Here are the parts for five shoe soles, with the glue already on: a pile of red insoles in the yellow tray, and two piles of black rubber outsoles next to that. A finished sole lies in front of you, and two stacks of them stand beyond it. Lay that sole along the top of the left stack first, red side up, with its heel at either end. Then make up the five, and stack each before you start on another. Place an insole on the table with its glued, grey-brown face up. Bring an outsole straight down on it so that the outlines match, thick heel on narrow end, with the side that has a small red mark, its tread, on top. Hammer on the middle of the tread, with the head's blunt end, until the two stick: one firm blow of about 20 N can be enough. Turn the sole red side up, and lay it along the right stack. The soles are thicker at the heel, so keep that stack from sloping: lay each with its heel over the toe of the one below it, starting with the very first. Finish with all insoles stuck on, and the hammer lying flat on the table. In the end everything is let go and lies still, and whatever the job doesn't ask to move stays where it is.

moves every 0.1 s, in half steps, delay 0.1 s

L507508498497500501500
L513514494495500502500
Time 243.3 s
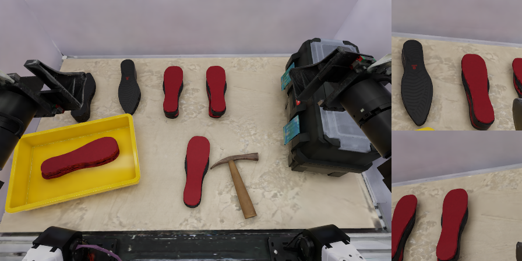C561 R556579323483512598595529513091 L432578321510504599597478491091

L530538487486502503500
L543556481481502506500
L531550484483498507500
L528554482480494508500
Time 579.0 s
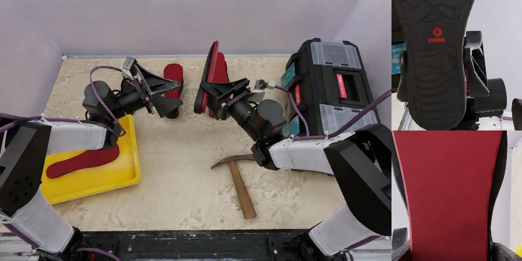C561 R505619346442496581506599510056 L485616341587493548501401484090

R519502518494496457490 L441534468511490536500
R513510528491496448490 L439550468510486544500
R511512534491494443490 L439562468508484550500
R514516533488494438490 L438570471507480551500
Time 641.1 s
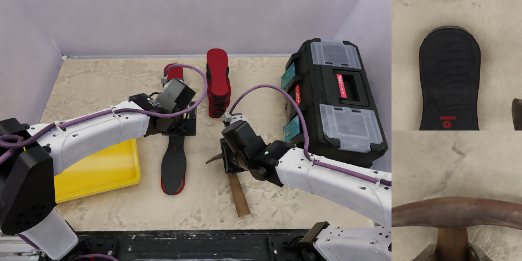C561 R524664308481585549597508523022 L482653334503583556600499497090

R533534491497496480490 L500494513508496503500
R534532487495496479490 L500494511506496500500
R534530487495498479490 L502496507
R534528487495498479490 L502498505
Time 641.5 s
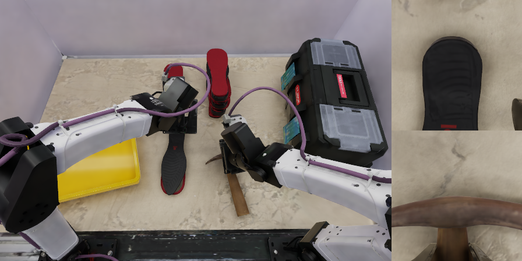C561 R524666308481585550597508524022 L481653335500581559600501499090

R534524487495498479490 L503498503
R534522487495498479490 L504500501
R534520487495498479490
R534520487495498479490
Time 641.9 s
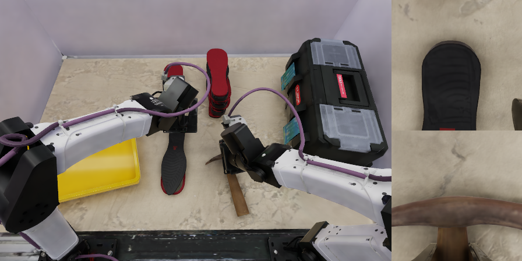C561 R524666308480585550597508524022 L482652336500580560600500499090

R535520485495498479490
R535520485495498479490
R531516486494498481490
R526512486495498485490
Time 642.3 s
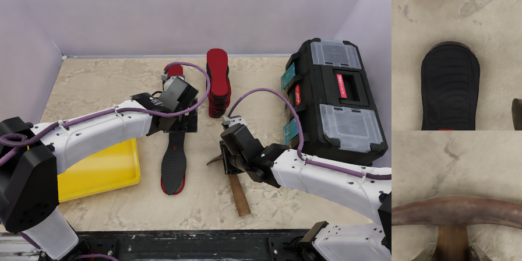C561 R526668308485585550597503524022 L482652336500580560600500499090

R517508487495498492490
R507504492
R501500496
R497496501
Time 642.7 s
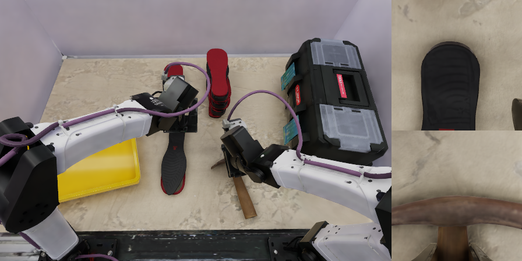C561 R529669306489587548597499526022 L482652336500580560600500499090

R496496501
R495496502
R495496502
R495496502
R495496502
R496496501
R496496501
R496496501
R495496502
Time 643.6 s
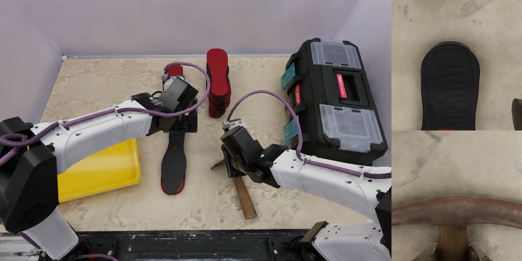C561 R528669306488587547597499526022 L482652336500580560600500499090

R497496503
R497496503
R497496503
R497496503502502501540
R499496504502502501540
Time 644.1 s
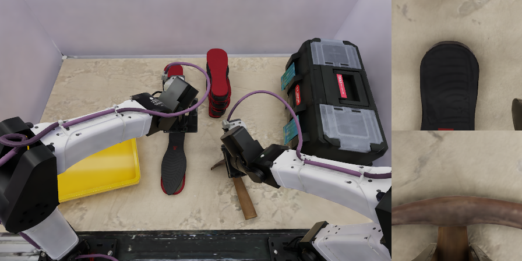C561 R528669306488587547597500526024 L482652336501580560600500499090

R499496504500502500539
R503502499499502497505
R504508495
R506510494495502496500
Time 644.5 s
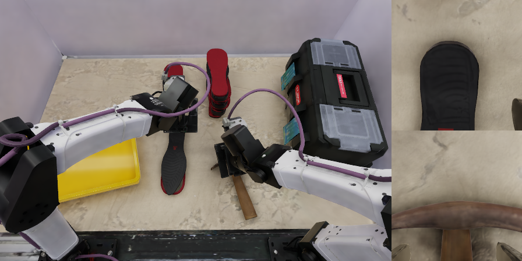C561 R527668307486586549597501525063 L482652336501580560600500499090

R506510494495500496500
R506510494495500496500
R506506494495500496527 L500508500
R506500494495500496527 L500516500
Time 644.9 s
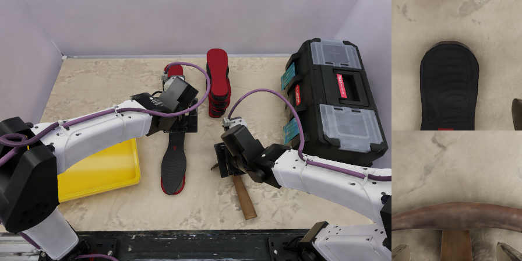C561 R527668307487586549597501525070 L482652336501580560600500499090

R504484495497500497520 L500534500499502502500
R503472497 L502552501
R503456497 L502564501
R506442496 L506568502502504501500
